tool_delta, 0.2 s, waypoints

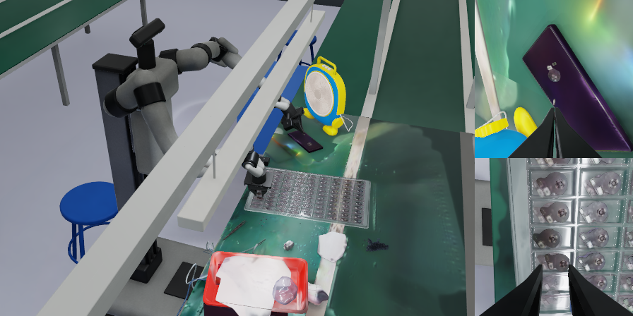R 85 1251 1586, 6 97 24, 97 0 -24, 25. L 287 1216 1995, 55 83 -12, -80 56 19, 1. Camera 1285, 0 56 83, 100 0 0

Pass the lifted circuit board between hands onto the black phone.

R500500500500500500501 L495497508500498496499
